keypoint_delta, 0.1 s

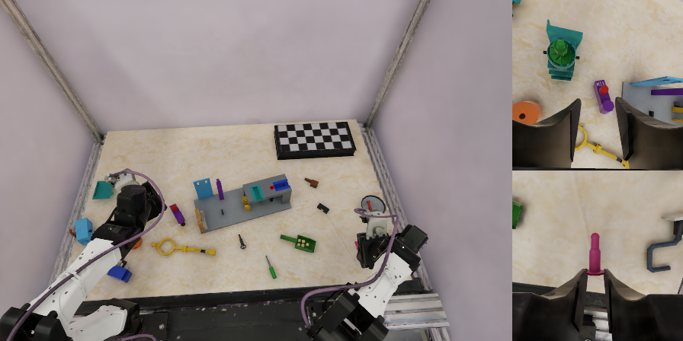R 329 909 304, -13 82 56, 98 3 19, 24. L -323 823 442, -15 56 82, 89 -29 36, 49. Camera 983, 0 83 56, 100 0 0

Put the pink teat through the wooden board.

R474487508494498493445497492 L485486475546468506534482530
